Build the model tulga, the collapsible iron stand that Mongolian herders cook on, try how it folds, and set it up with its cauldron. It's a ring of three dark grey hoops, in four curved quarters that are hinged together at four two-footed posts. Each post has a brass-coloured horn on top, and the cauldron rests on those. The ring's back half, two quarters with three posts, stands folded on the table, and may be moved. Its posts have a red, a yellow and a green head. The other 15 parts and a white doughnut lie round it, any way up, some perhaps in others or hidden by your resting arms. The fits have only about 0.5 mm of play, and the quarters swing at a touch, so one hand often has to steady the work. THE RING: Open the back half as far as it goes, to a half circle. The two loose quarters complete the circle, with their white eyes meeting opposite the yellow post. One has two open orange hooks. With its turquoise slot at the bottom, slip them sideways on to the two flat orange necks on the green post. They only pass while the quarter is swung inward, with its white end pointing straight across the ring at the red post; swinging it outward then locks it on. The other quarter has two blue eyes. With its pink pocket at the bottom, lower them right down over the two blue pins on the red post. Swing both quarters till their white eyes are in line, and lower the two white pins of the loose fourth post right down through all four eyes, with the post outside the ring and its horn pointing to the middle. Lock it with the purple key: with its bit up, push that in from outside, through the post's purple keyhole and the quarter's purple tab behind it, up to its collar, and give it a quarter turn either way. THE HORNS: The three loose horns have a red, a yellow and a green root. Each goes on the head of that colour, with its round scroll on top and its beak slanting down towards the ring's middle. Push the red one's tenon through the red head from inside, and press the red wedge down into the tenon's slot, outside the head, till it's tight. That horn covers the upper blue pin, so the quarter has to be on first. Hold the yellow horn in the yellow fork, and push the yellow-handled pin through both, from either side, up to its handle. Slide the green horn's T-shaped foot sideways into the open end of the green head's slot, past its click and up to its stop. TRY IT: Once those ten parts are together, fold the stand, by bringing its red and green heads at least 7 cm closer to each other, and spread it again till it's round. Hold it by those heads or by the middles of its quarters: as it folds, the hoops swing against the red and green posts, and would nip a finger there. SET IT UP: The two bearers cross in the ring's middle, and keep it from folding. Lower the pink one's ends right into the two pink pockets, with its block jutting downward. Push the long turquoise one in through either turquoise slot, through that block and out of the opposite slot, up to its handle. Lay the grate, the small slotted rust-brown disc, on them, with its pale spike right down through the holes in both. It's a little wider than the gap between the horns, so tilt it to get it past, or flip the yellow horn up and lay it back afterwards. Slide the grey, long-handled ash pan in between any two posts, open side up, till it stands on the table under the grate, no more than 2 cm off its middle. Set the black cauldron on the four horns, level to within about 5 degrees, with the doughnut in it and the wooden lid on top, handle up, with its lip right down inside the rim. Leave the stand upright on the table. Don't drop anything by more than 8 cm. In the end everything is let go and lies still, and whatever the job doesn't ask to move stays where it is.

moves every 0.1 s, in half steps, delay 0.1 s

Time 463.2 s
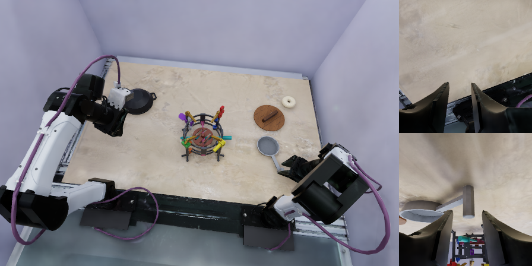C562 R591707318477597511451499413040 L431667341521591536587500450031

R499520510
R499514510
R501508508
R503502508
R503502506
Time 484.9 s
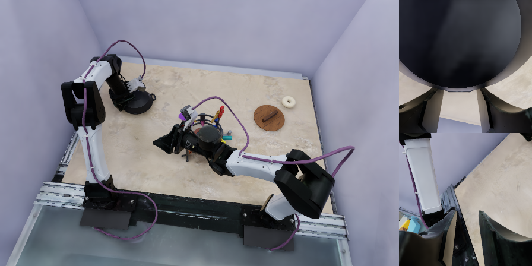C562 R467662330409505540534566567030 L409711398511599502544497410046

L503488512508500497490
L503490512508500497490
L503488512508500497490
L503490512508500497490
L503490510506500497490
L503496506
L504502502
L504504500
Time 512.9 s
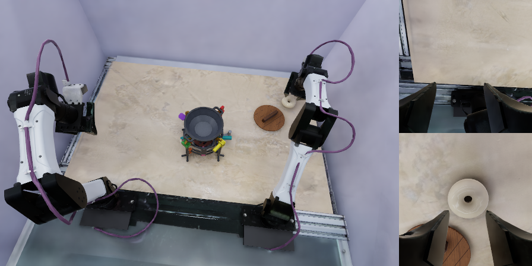C562 R617699410520586548593499463049 L402666339504593536600496499067

R499510492
R500508496
R500504498
hold
R498498504
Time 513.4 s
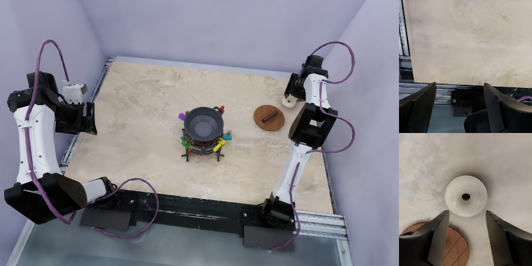C562 R617701409519587545593499462049 L402666339504593536600496499067

R498496504
R498498504
hold
hold
hold
R500500500502500500537
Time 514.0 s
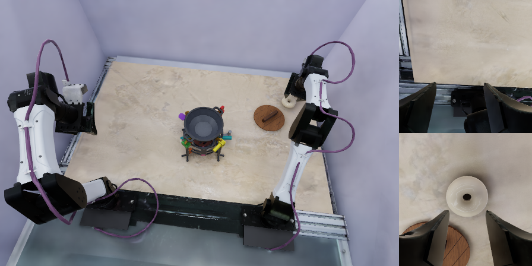C562 R617701409519587546593500462049 L402666339504593536600496499067

R500500500502500500537
R500500500500500500527
hold
hold
hold
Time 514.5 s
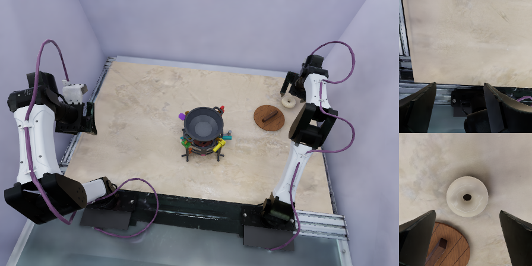C562 R617701410519587546593500463086 L402666339504593536600496499067

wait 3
R501518506504498498500
R503532510506496497500
R503542514508494497500
R503522516510494497500
R506510522512496495500
R508508517510496495500
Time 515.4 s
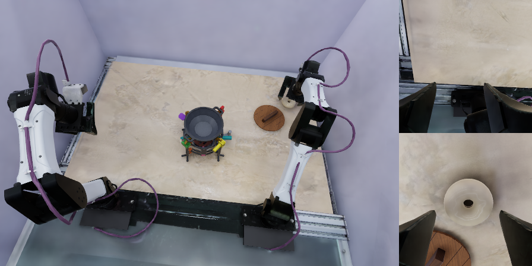C562 R617708410518587546593500463086 L402666339504593536600496499067

R505510514506496495500
R505512510504496498500
R505516508
R505522506
R504530504
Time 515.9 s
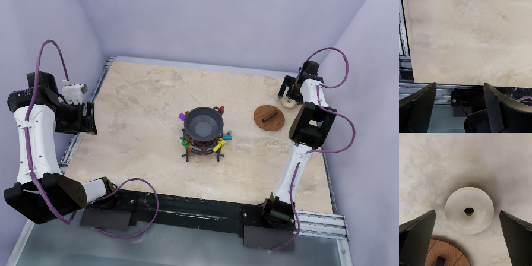C562 R617708412519584550593501463086 L402666339504593536600496499067

R502530500
R502526498
R502520498
R502514500
R502514500
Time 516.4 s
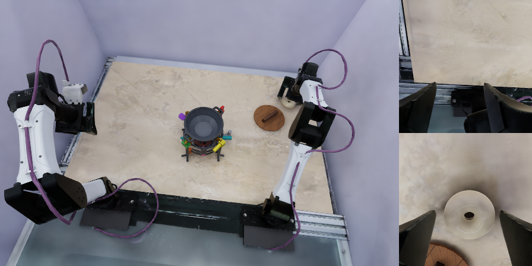C562 R617710412519584550593501463086 L402666339504593536600496499067

R502514498
R502512498
R502508498
R500504498
hold
hold
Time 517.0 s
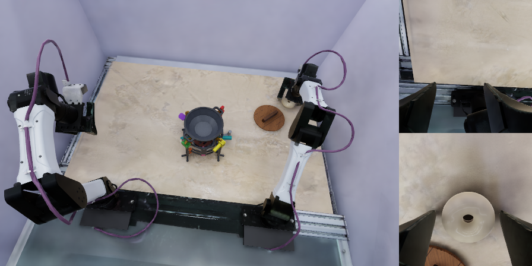C562 R618712412519585550593500464086 L402666339504593536600496499067

hold
hold
hold
R500498502500500500471
R500498502500500500471
R500498502500500500479
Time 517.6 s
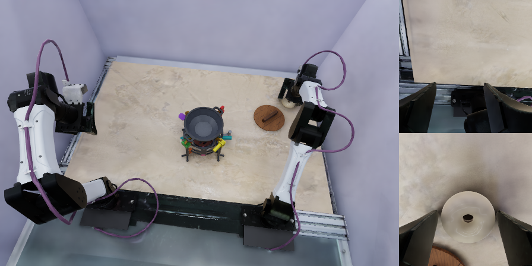C562 R618712412518585550594500465060 L402666339504593536600496499067

hold
hold
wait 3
R500496502
hold
hold
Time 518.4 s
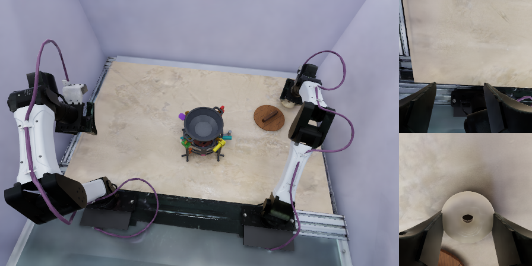C562 R618712412518585550594500465059 L402666339504593536600496499067

hold
hold
R500496500502500498528
R500496500502500498528
R498498496500500500521
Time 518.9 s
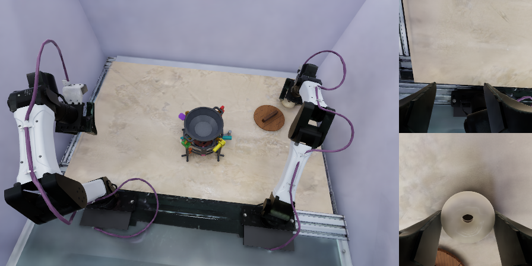C562 R618712412518585550594500465085 L402666339504593536600496499067

R497498494
R495482490498500500500
R495464484
R492446481
R492426483
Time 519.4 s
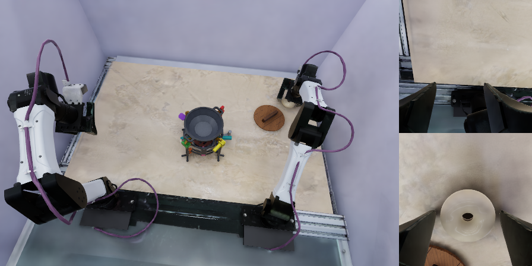C562 R617713411518586547594500465086 L402666339504593536600496499067

R493404491
R494384501510498497500
R497400508512498495500
R497430506512498495500
R496452502510500495500
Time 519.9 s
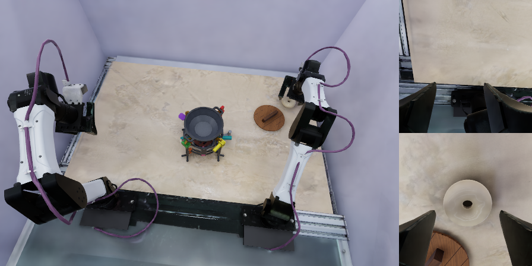C562 R617706410518586547594500465086 L402666339504593536600496499067

R494464501508500497500
R496464500508500497500
R496458504508500497500
R497456506510500495500
R497454506510500495500
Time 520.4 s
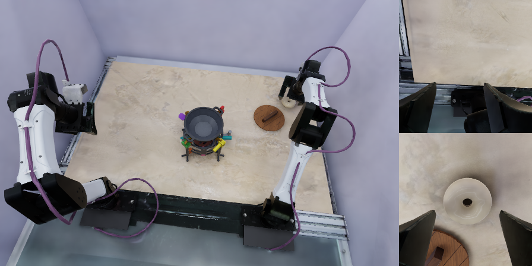C562 R617707409517587546594500465086 L402666339504593536600496499067

R498458504510500497500
R503466506508500497500
R501484506
R498504502
R500514498
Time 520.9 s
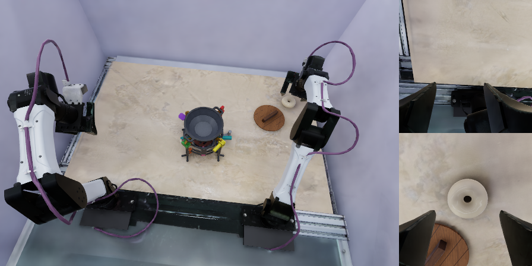C562 R617699410519584551594500465086 L402666339504593536600496499067

R500514498
R500514498
R500514498
R500514498
R500514498
R500514498
R500514498
R500514498
R502530502498506500500
R505542506498510500500
R507548507500512500500
R507540507502512500500
R505534506502510500500
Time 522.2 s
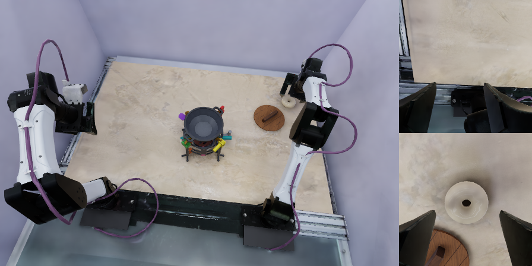C562 R618705411520585549593500462086 L402666339504593536600496499067

R503528508502508500500
R503526510502506500500
R501530506
R501530506
R501526506
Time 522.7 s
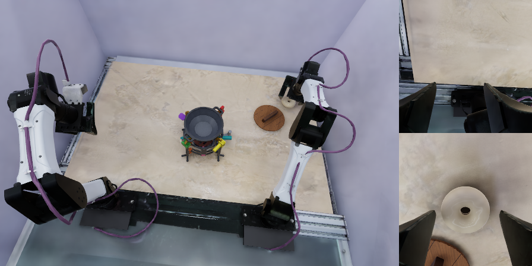C562 R618709412521585549592500461086 L402666339504593536600496499067

R501524506
R498520504
R498518500
R498514500
R498512498
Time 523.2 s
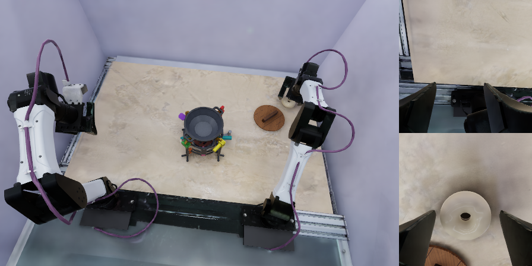C562 R619710412521584550592500461086 L402666339504593536600496499067

R498510500
R498512498
R498510498
R496508498
hold
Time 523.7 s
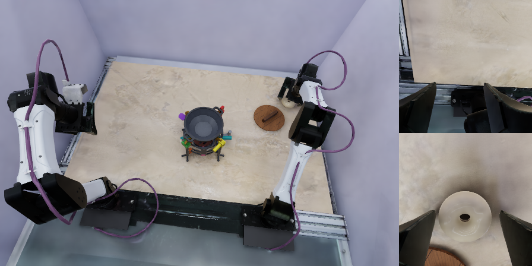C562 R619712412522584549591500459086 L402666339504593536600496499067

R498498504
hold
hold
hold
hold
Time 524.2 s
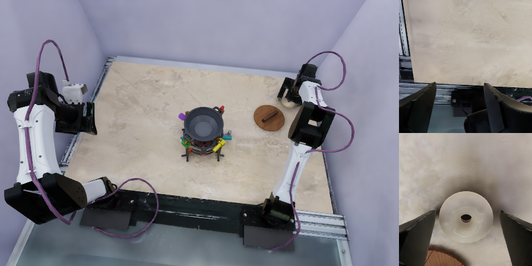C562 R618712412522584549591500459086 L402666339504593536600496499067

R500496502
R500496502
R500496502502500500471
R500496502502500500471
R500496502502500500479
R500496502
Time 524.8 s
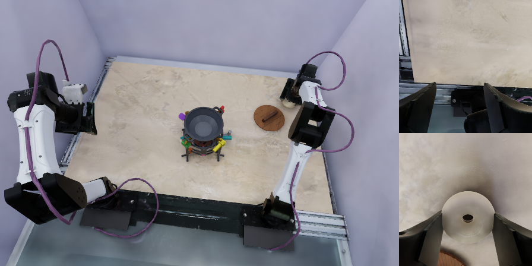C562 R618712412522584549591500459059 L402666339504593536600496499067

R500496502
hold
hold
hold
hold
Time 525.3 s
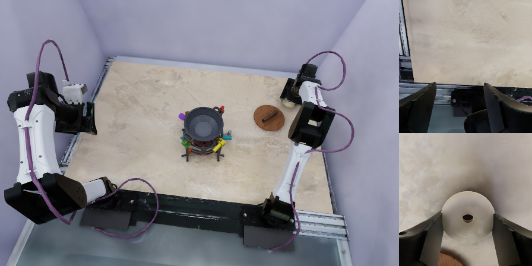C562 R619712413522584550591500459059 L402666339504593536600496499067

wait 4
R500496498
R500496498
R500496498
R500496498
R500494498
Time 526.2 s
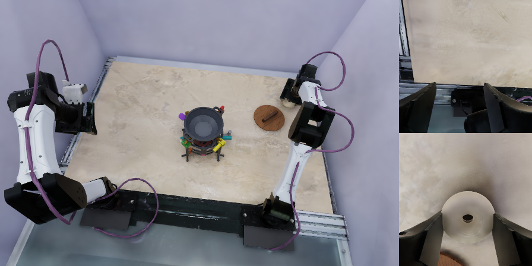C562 R618713412522584549591500459059 L402666339504593536600496499067

R500496498
R500496498
R500494498
R500494498
R499494494498500500500
R497496492
R497476490496500500500
R497454488
R476424484498492500500
R458396482500486500500
R423370471506476497500
R394362460506468497500
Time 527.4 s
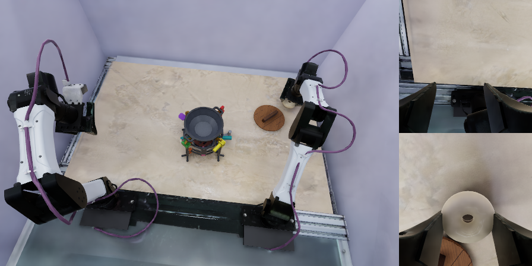C562 R615704409520585548592500461059 L402666339504593536600496499067

R370376442502462500500
R366390438500460500500
R367412430498460500500
R368426424494462501500
R366432422494460499500
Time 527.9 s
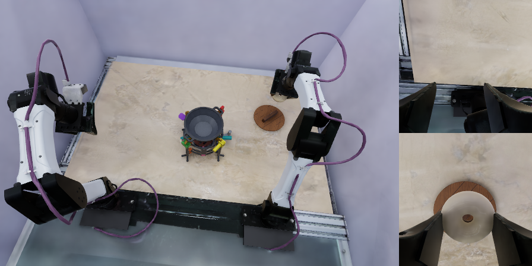C562 R591683399511584553598501479059 L402666339504593536600496499067

R364432424496460498500
R362438422496460498500
R362442421496460500500
R362452421496460498500
R362460421496460498500
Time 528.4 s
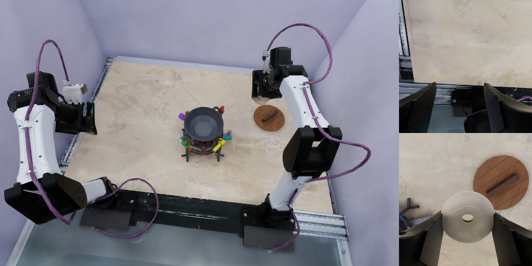C562 R564669385498584554600501503059 L402666339504593536600496499067

R360470421496462498500
R360476421496462498500
R360484423498464498500
R360490425498466498500
R363498426500468498500
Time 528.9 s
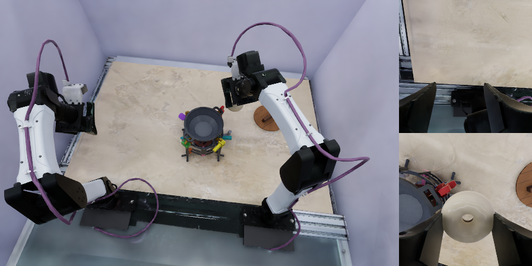C562 R533662370482584552595501531059 L402666339504593536600496499067

R363504430500468498500
R380518443502472498500
R396526458504476500500
R440548480502488498500
R474564496500496498500
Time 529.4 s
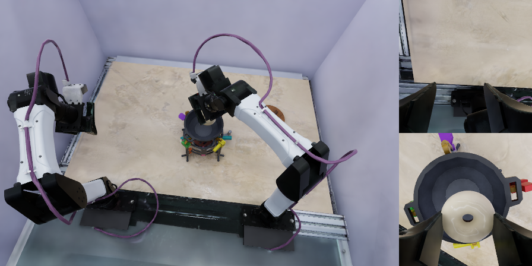C562 R508664354470584545585501553059 L402666339504593536600496499067

R495550511
R498528516
R492500523506504503500
R492494525508504503500
R496496520506504501500
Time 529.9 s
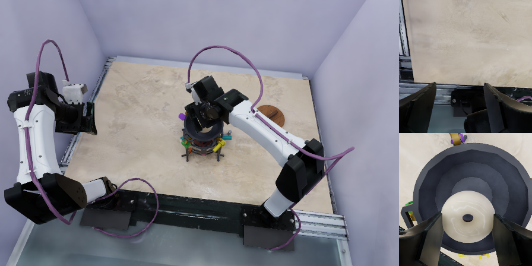C562 R506672352471586543584501555059 L402666339504593536600496499067

R496498520506504501500
R498498516
R497500512
R497502508
R498502504
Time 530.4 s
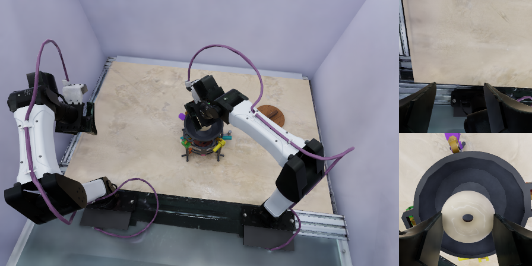C562 R506671354471584546584501553059 L402666339504593536600496499067

R498504504
R498504502
R498504502
hold
hold
R500496502
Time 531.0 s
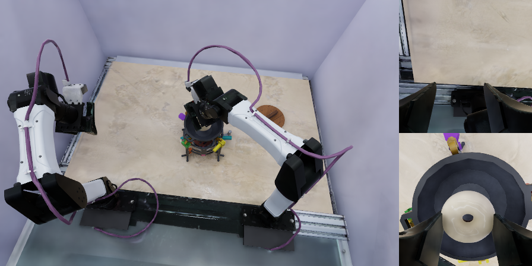C562 R506672354471584545585500553059 L402666339504593536600496499067

R500496500
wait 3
R504512500500498498500
R504522502
R506530501
R508532499
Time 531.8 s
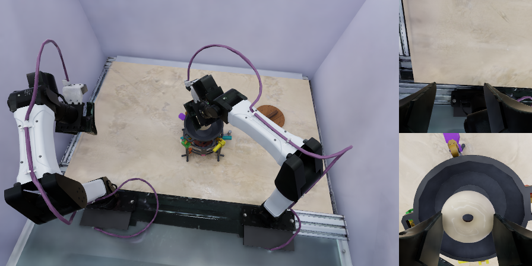C562 R505671355470583547585501553059 L402666339504593536600496499067

R510538495498496496500
R508536495498496496500
R508536495498496496500
R507536493498496496500
R507536493498494496500
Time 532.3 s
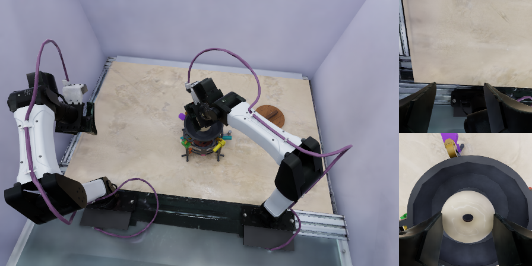C562 R505675355471584546585500553059 L402666339504593536600496499067

R507534493498494496500
R507528493498494496500
R506522495498494496500
R507520493498494496500
R507520493498494496500
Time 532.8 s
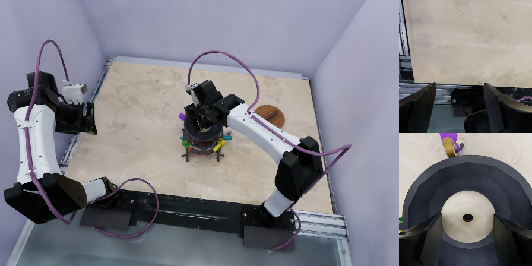C562 R506677356471584546585500553059 L402666339504593536600496499067

R507522493498494496500
R509522491497494494500
R507518491495496494500
R503508494
R502502498
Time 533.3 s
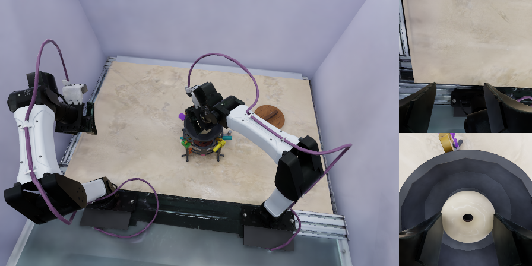C562 R506679355472584546584499554059 L402666339504593536600496499067

R500502496
R500504496
R500504496
R500502496
R502502498
hold
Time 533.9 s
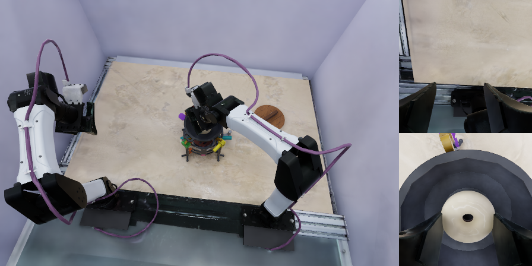C562 R507680355472585545584499555059 L402666339504593536600496499067

hold
hold
hold
hold
hold
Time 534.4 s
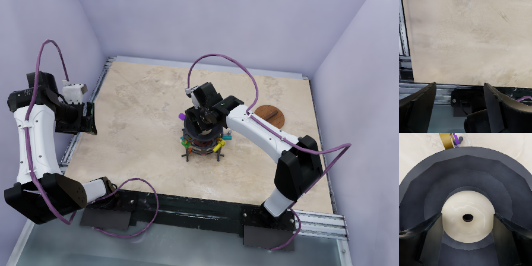C562 R507680354472585544584499555059 L402666339504593536600496499067

R498496502502500502517
R498496502502500502517
R500498500500500500513
R504500496
R507480491498500498500
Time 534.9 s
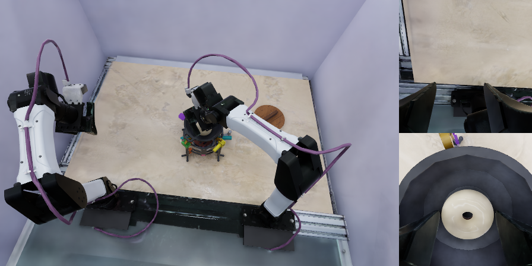C562 R507680354472585544584499555075 L402666339504593536600496499067

R513462485
R512440483
R511424485
R513412487502502502500
R515410487504504502500
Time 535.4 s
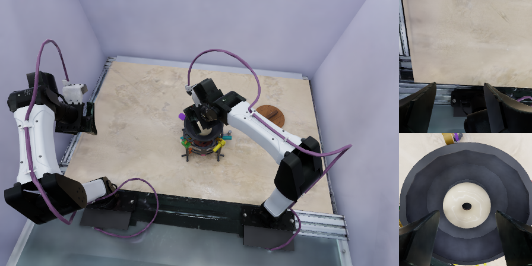C562 R508673353473586543584499555075 L402666339504593536600496499067

R534408503514518499500
R556408521524532498500
R599422545538560496500
R633430566552580497500
R656454576560594498500
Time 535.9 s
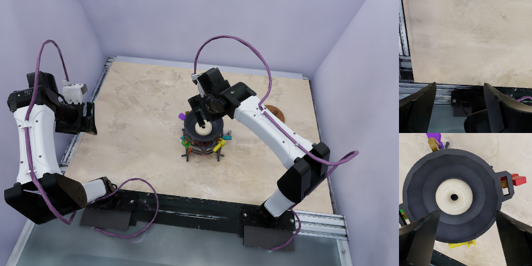C562 R517661358483581556592492539075 L402666339504593536600496499067

R664476579564600498500
R660502583568602500500
R657514586570602499500
R650528580572598501500
R646530577574594501500
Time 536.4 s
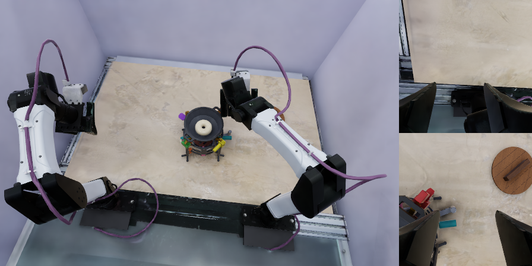C562 R547669369526562574596482481075 L402666339504593536600496499067

R635538570572586501500
R627548564568582500500
R616566557562574498500
R609574548558570497500
R598572537552562495500
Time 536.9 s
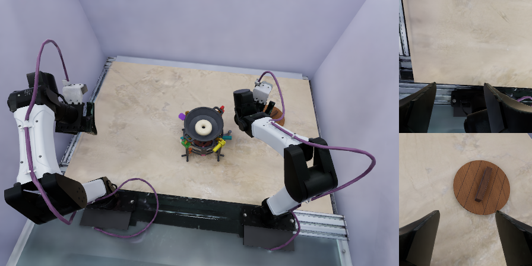C562 R569684378558541570579490440075 L402666339504593536600496499067

R589568530548556496500
R568558518536544495500
R553554507526534496500
R532528499518522496500
R520506496516516497500
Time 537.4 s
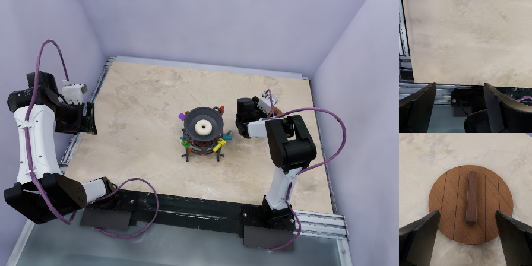C562 R582703383576530557561497421075 L402666339504593536600496499067

R514490495514512497500
R511488493512510497500
R509492489508510497500
R509496487506510497500
R509498487504508498500
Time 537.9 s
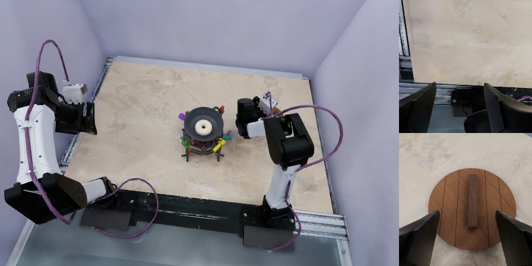C562 R583701384578526557558501419075 L402666339504593536600496499067

R505500489
R503500494
hold
hold
hold
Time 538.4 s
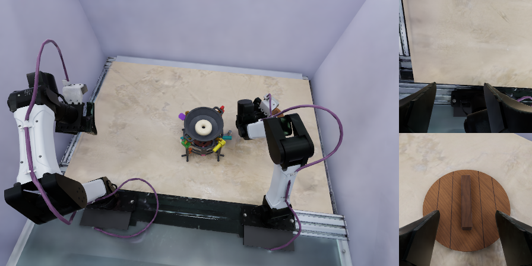C562 R584701383580525555556501417075 L402666339504593536600496499067

R498500500500498500464
R498500500500498500464
R498500502500498500474
R498498502
R498498502
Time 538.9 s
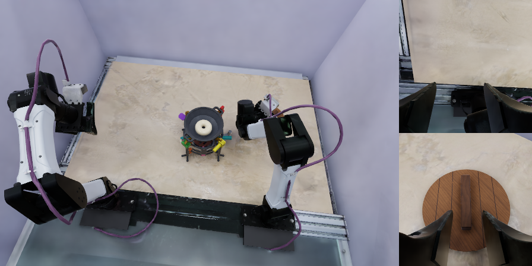C562 R584702382580525555556501417040 L402666339504593536600496499067

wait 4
R509510511
R518518518498496500500
R526524522
R522526518
R518522518
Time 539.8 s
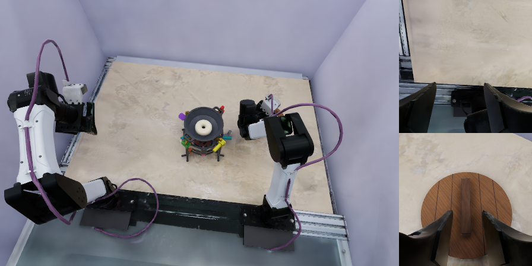C562 R588704384580525555556501417040 L402666339504593536600496499067

R512516521
R512516521
R514516521
R512514523
R512510525
